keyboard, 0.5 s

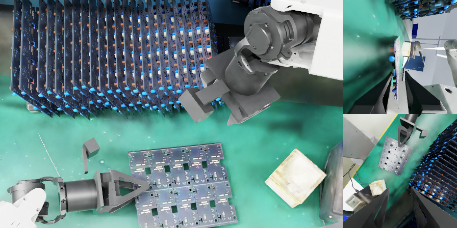R 83 724 259, -24 96 -17, -56 0 83, 50. L -59 924 164, 95 27 16, 27 -96 4, 30. Camera 984, 0 95 32, 100 0 0

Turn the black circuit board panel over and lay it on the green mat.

L> f4 j2 z4
